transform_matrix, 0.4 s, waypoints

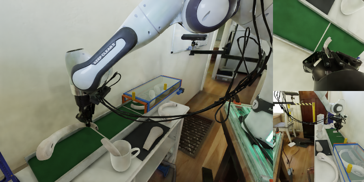R 725 164 99, 0 0 -100, -19 98 0, 16. Camera 318 571 514, 33 -85 -42, -93 -36 0
matrix: -0.981 -0.193 0.001 0.725 -0.193 0.981 -0.001 0.164 -0.001 -0.001 -1.000 0.099; gripper: 0.016

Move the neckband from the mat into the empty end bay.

matrix: -0.981 -0.195 -0.003 0.727 -0.195 0.981 -0.007 0.164 0.004 -0.006 -1.000 0.083; gripper: 0.000
